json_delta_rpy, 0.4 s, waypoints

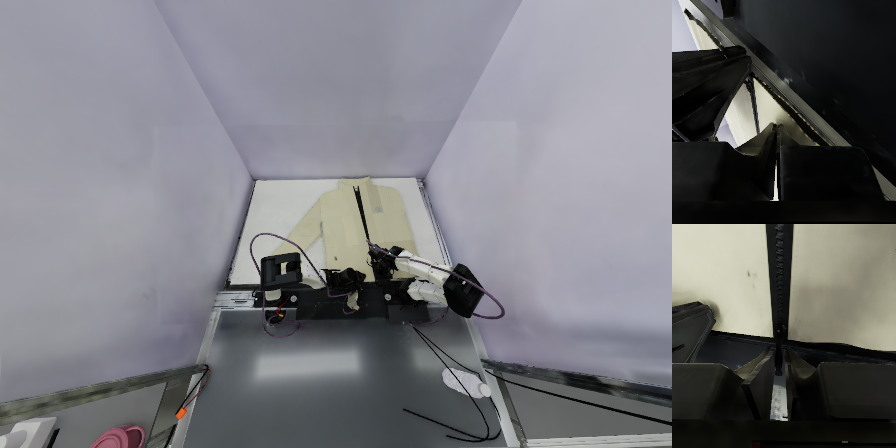R 66 -183 28, -4 11 -99, 8 -99 -12, 9. L 94 -115 26, 6 -78 -62, -11 61 -78, 0. Camera -153 16 959, 51 0 -86, -1 -100 -1

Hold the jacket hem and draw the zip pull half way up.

{"right": {"position": {"x": 57.2, "y": 5.3, "z": 3.8}, "rotation": {"roll": -0.4, "pitch": -2.2, "yaw": 1.5}, "grip": 0.00}, "left": {"position": {"x": -1.9, "y": 6.8, "z": -6.4}, "rotation": {"roll": 0.6, "pitch": 0.5, "yaw": 0.0}}}
